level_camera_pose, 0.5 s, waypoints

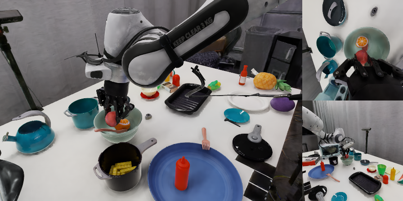R -139 389 511, -23 97 8, 82 23 -52, 40. Camera 487, -1 53 84, 100 3 0
R465597378477597508582523448040

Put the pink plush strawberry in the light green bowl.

R463605379476597508583525450001
